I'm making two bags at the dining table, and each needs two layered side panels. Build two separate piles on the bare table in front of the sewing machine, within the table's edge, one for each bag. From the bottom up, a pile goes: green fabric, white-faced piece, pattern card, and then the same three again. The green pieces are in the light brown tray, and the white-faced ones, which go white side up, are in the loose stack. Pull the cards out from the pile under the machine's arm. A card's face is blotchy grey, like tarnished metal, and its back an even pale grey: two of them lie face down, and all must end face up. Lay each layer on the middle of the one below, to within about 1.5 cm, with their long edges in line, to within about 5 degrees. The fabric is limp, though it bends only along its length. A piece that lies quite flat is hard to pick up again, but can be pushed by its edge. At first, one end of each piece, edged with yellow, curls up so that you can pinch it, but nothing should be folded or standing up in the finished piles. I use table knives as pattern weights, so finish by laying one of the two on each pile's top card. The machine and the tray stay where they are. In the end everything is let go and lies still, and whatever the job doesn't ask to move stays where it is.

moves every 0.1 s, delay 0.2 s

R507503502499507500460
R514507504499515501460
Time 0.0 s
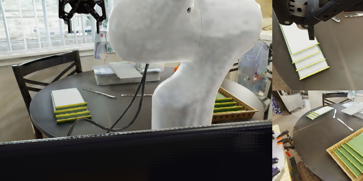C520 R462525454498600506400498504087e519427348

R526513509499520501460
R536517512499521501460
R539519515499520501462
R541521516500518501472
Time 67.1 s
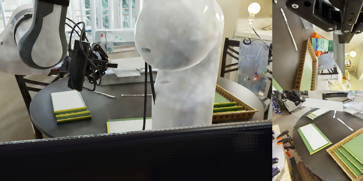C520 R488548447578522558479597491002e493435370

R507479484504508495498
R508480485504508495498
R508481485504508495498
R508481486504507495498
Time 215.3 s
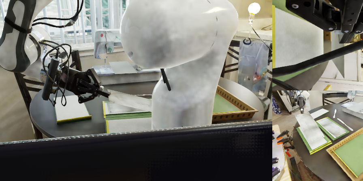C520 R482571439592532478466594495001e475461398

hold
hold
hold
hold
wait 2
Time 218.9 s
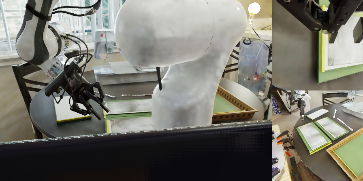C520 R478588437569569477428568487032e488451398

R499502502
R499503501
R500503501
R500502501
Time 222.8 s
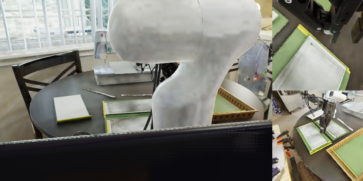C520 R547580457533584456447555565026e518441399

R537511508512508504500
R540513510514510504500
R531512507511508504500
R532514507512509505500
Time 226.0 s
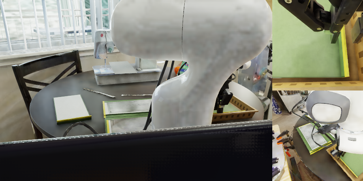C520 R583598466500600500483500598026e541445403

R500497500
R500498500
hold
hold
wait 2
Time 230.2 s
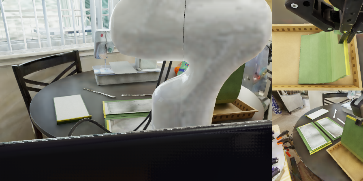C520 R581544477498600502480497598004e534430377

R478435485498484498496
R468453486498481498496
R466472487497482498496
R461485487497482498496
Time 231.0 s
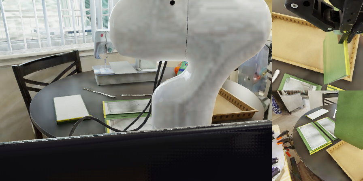C520 R565517477498600502452498588004e529427363

R465497484499486497496
R459497485499484497496
R468497485499487497496
R467497485499487497496
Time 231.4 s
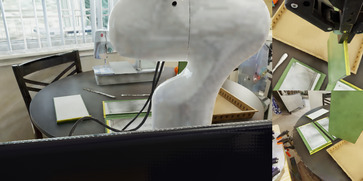C520 R553518477498600501440498580004e528427362

R466497486499486498496
R462497487500484498496
R470497487500487498496
R468497487500487498496
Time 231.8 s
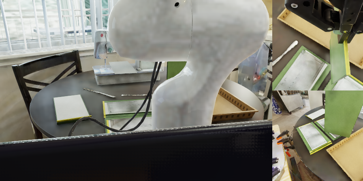C520 R541518477498600500429499570004e526427360

R466498488500486498496
R461498489500484498496
R469498489500488498496
R468498489500488498496
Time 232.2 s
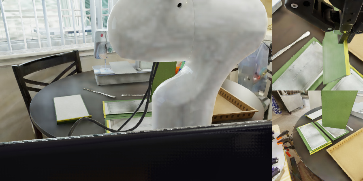C520 R529518477498600500419499559004e525426359

R466498490500486498496
R461498491500484499496
R470498491500488499496
R468499493500488499496
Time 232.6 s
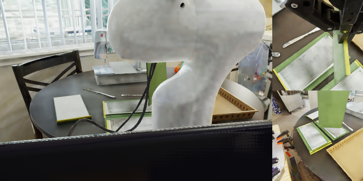C520 R517518477499600499411499546004e524426360

R467499495500486499496
R461500497501484499496
R468500498501488499496
R466500501501488500496
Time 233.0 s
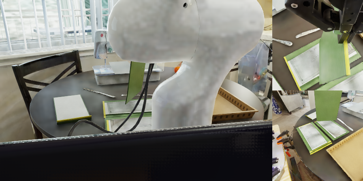C520 R506518476500600499406500533004e523427360

R464499503501487500496
R459499504501485500496
R467499504501488500496
R465499504500488499496
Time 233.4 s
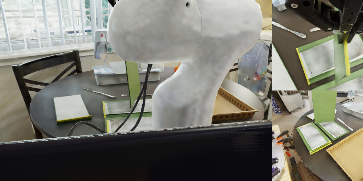C520 R495519475500600499402500519004e522427361

R463499505500486500496
R460499505501485500496
R467499504500488500496
R471499504501490499496
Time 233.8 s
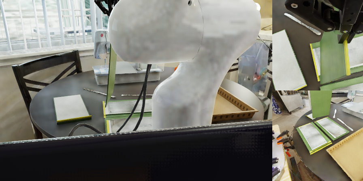C520 R483520475500600499400500504004e520427364

R476498504501491499496
R479497504501492499496
R482497504501493499496
R485497504501494499496
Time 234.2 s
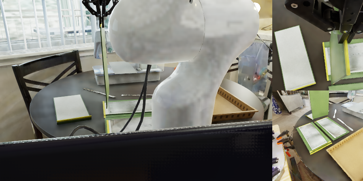C520 R473520476500600499400500493004e518428367

R489497503501495499496
R491497503501496499496
R492497502501496499496
R492497502501497499496
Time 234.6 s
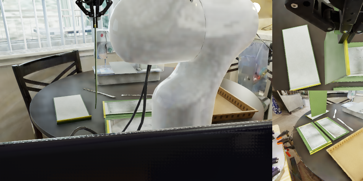C520 R468521476499600499401499486004e516428369

R492496502501497499496
R495496502
R498496502
R500496502
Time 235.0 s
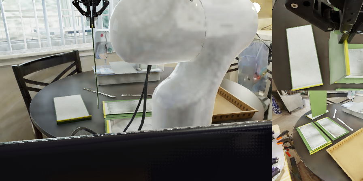C520 R465521477499600499402499483004e516429371

R501496501
R502497500
R502498500
R503499500
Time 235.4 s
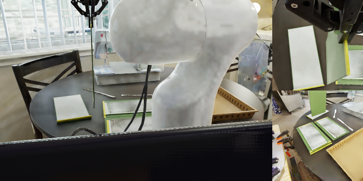C520 R464520477499600500402499482004e515429371

R504499500
R504499499
R503499499
R502499498
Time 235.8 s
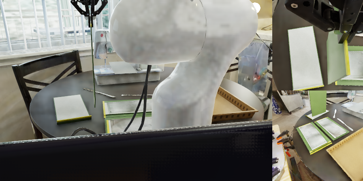C520 R464520477500600500402500481004e515429371

R501499498
R501499498
R501499498
R501499498
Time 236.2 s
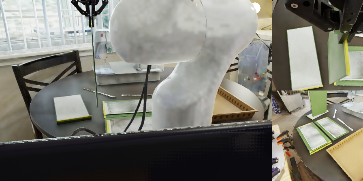C520 R464520478500600500402500481004e515429371

R501499498
hold
hold
hold
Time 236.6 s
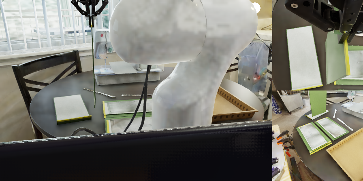C520 R465520477500600500402500482004e515429371

hold
hold
hold
hold
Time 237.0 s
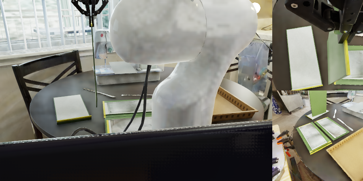C520 R465520477500600500402500482004e516429371

hold
hold
hold
hold
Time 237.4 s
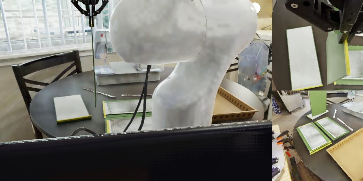C520 R465520477500600500402500482004e516429371

R500508500
R501515500
R501522500
R500526502
R500525505
R500522507
R503520509
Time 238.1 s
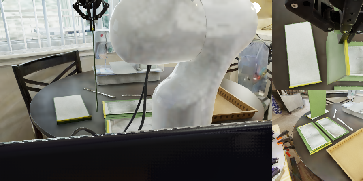C520 R466524475501600498402501482004e516429371

R506519510
R510519510
R513519511
R517519512502498501496
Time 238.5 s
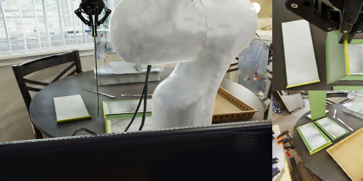C520 R468529475501600498401501483004e515429372

R521519512502497502496
R528525514502497502496
R533531514502497502496
R534533514502498502496
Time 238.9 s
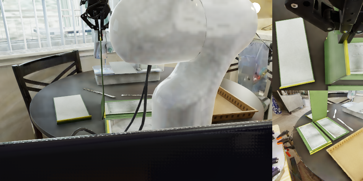C520 R473532477502600498401501484004e516429372

R534535513502498502496
R534535513502498502496
R534535513502497502496
R535536514502497502496
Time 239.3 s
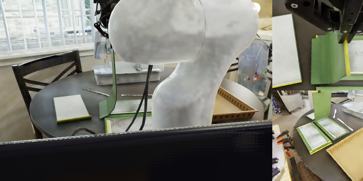C520 R484540479502600498401501484004e517429374

R536536514502497502496
R536537514502498502496
R536537514501498502496
R536537514502498502496
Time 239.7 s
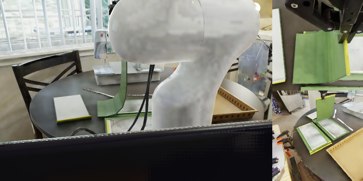C520 R495549481502600498401502483004e518430377

R536537514502498502496
R535537514502498502496
R535537514502499503496
R535537514502499503496
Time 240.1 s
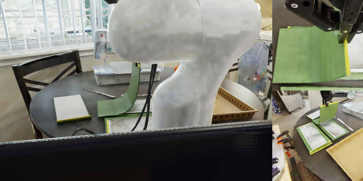C520 R507558483503600498401502483004e519432382

R536538515502499503496
R536539515502498503496
R535538514502498502496
R534540515502499502496
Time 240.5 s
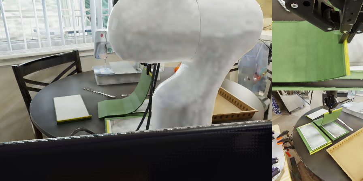C520 R518568485502600498401502483004e520434388

R533541515
R528538516502499502496
R528540517502499502496
R528542517502499502496
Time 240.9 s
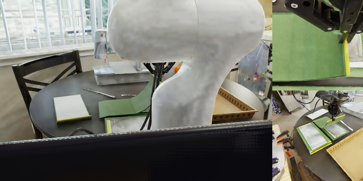C520 R528577485502600498401501483004e521438395

R524537517502499502496
R522537516502499502496
R519537516503499502496
R515534515503499502496
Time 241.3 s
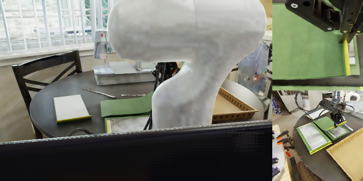C520 R536587487502600497401501483004e523443402

R513532514503499502496
R508524513502499502496
R504516512502499502496
R501511512503499503496
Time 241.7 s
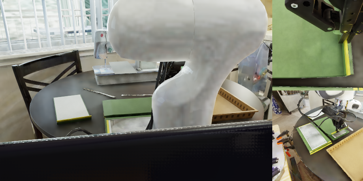C520 R541594488502600497402502483004e525447407

R500508511503499503496
R500507510503499503496
R500507509503500502496
R501507507502500502523
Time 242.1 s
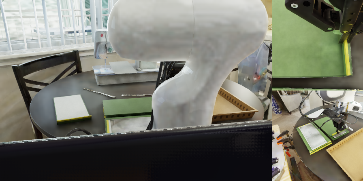C520 R541596489502600497402501482004e525448409

R500506505501500501523
R500504503501500501522
R499502501500499500512
hold
